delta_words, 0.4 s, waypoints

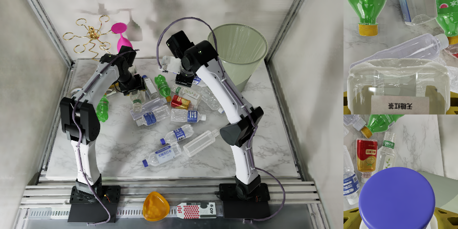R 53 657 566, -2 86 51, 25 -49 84, 54. L -159 798 583, 23 96 18, 95 -26 16, 44. Camera 951, 0 87 50, 100 1 0

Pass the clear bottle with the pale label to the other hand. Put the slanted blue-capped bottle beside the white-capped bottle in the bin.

R right 20 up 80 away 30 tipaway 11 cw 5 tipleft 14 close 41 L right 35 near 5 tipnear 6 ccw 10 tipright 4 close 44
